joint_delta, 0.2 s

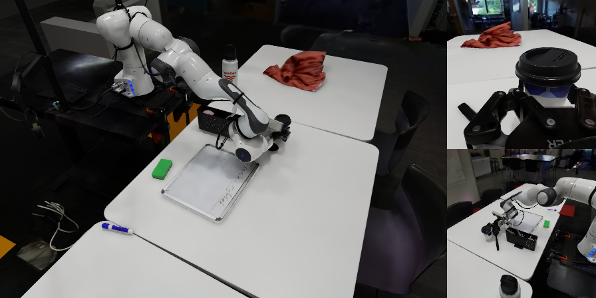R joints -21 91 15 -46 66 103 47, 747 77 75, 22 96 -17, 97 -23 -3, 62. Camera 943 -1058 929, -30 68 -67, 92 40 0

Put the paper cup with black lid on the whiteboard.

R490457498443509513472499
